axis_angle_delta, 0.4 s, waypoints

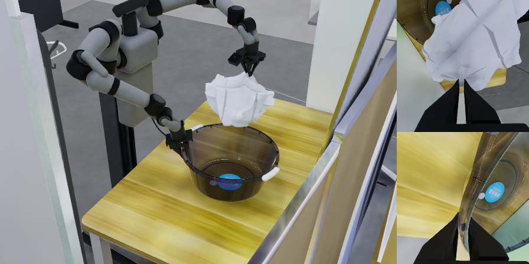R 379 -187 166, 17 13 -98, 79 57 21, 14. L 470 136 404, 0 0 -100, -98 21 0, 9. Camera 1215 -1346 1250, -46 69 -56, 83 55 0

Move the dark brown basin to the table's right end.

right position: 2.5 -8.7 -0.2; rotation: -0.04 0.03 -1.00 9.3; gripper: 0.0
left position: 0.1 0.3 -0.9; rotation: -0.67 -0.17 -0.72 0.3; gripper: 0.0
